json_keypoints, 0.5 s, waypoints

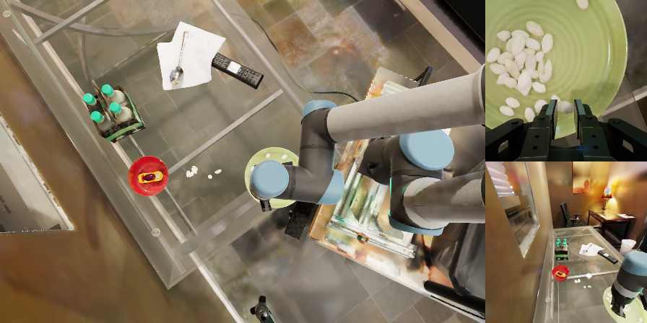R 315 245 47, -1 0 -100, -57 82 0, 17. Camera 335 338 975, 7 -15 -99, -91 -42 0
{"arm": {"points": [315.5, 245.0, 167.3, 325.4, 229.4, 47.3, 304.1, 260.1, 47.4]}}

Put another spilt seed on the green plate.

{"arm": {"points": [305.5, 244.3, 153.9, 316.1, 228.7, 33.9, 294.5, 259.8, 33.9]}}
